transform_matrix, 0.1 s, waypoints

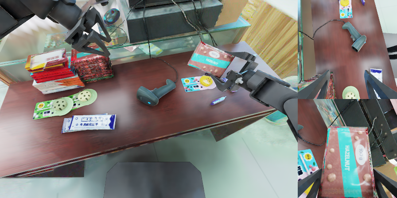R 559 -224 139, 82 54 -20, 43 -35 83, 86. L 542 150 235, 5 -57 -82, -100 -8 -1, 59. Base. Camera 218 28 483, 51 0 -86, 0 -100 0
right matrix: -0.383 0.431 0.817 0.559 0.764 -0.350 0.542 -0.224 0.519 0.832 -0.196 0.139; gripper: 0.086
left matrix: 0.061 -0.997 0.052 0.542 -0.817 -0.080 -0.571 0.150 0.574 -0.007 -0.819 0.235; gripper: 0.059
base: 0.000 0.000 0.000

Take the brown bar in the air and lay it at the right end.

right matrix: -0.067 0.575 0.815 0.572 0.710 -0.546 0.444 -0.285 0.701 0.609 -0.372 0.115; gripper: 0.075
left matrix: 0.084 -0.994 0.066 0.550 -0.815 -0.107 -0.570 0.230 0.574 -0.006 -0.819 0.231; gripper: 0.069
